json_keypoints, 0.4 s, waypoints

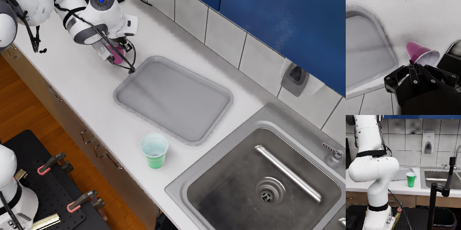R 636 243 126, 31 28 -91, 0 96 29, 7. Camera 104 -623 1063, 39 43 -81, 74 -68 0
{"arm": {"points": [599.5, 210.0, 235.5, 636.3, 230.1, 122.3, 636.4, 256.1, 130.2]}}

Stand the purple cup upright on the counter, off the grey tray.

{"arm": {"points": [599.9, 216.0, 215.5, 638.2, 235.0, 102.5, 638.5, 261.6, 110.5]}}
